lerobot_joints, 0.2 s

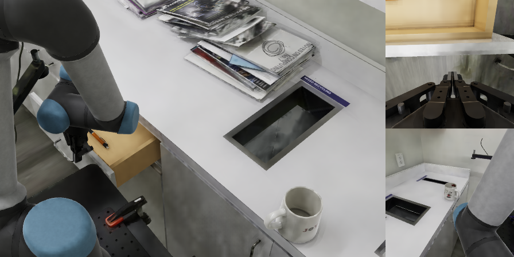R joints -140 -63 134 -152 -83 36, 188 367 -26, -19 -1 -98, 5 -100 0, 1. Camera -92 -488 1020, 42 52 -74, 77 -63 0
{"j1.pos": -140.3, "j2.pos": -63.3, "j3.pos": 134.4, "j4.pos": -152.1, "j5.pos": -83.1, "j6.pos": 36.3, "grip.pos": 2}

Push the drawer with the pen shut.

{"j1.pos": -138.2, "j2.pos": -58.0, "j3.pos": 135.5, "j4.pos": -162.4, "j5.pos": -85.8, "j6.pos": 38.2, "grip.pos": 0}
